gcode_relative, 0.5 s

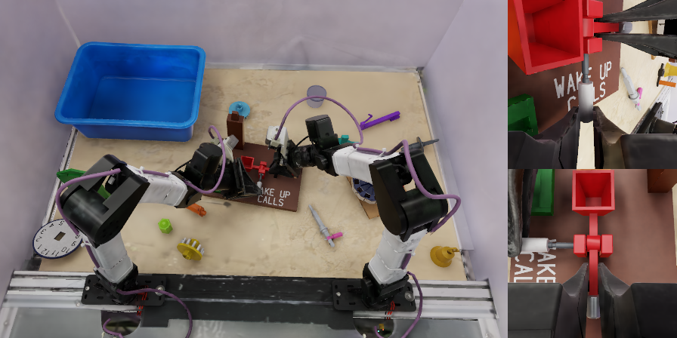R 331 -55 56, 14 84 -53, 99 -16 0, 8. L 266 -11 49, 34 -76 -55, -11 -61 78, 12. Camera -158 -1 963, 47 0 -88, 2 -100 2

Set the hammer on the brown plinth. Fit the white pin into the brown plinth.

T1 G91 G1 X-1.3 Y0.2 Z-1.9 A-0.3 B0.2 C0.5 S0.0
T2 G91 G1 X10.8 Y-2.3 Z0.9 A-0.2 B0.4 C-0.6 S0.0
